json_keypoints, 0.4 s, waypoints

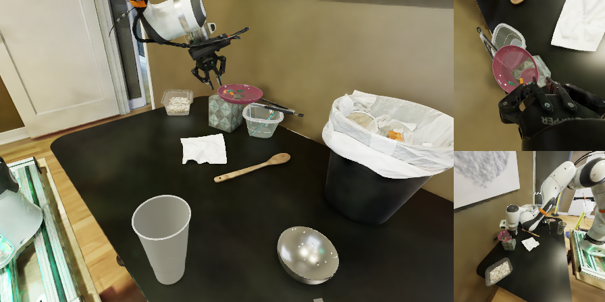R 695 228 194, 35 -13 -93, -87 32 -37, 31. Camera 127 -486 497, 56 62 -56, 76 -65 5
{"arm": {"points": [653.9, 243.4, 305.0, 717.5, 219.6, 202.9, 673.3, 235.9, 184.1]}}

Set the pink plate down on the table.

{"arm": {"points": [657.5, 244.6, 306.1, 719.5, 222.7, 202.7, 675.5, 238.6, 185.0]}}
